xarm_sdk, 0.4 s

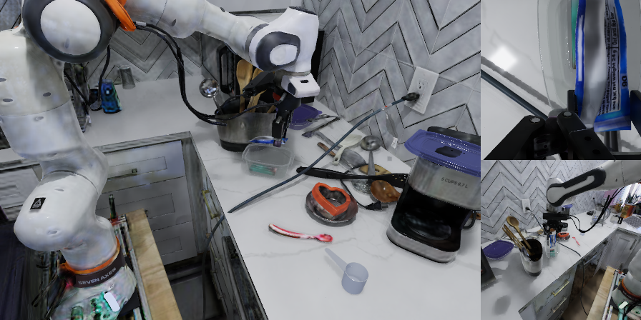R 544 51 129, -5 6 -100, 77 64 0, 45. Camera 107 -559 574, 37 73 -57, 89 -45 -1
arm.set_servo_cartesian([544.2, 51.3, 129.0, 179.9, -4.6, 129.6])
arm.set_gripper_position(429)

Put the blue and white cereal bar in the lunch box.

arm.set_servo_cartesian([556.2, 54.2, 72.6, 180.0, -5.0, 135.3])
arm.set_gripper_position(48)
